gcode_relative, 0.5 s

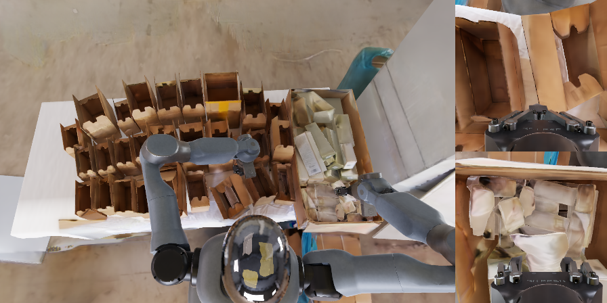R 351 -429 265, 27 -2 -96, -15 99 -6, 59. L 424 16 165, -2 4 -100, -28 96 4, 0. Camera 4 54 1440, 39 3 -92, 7 -100 0

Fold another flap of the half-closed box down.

T1 G91 G1 X-8.0 Y79.2 Z22.4 A12.3 B1.8 C-3.5 S52.1
T2 G91 G1 X-43.6 Y22.7 Z-28.3 A-2.7 B-1.4 C-0.7 S0.0
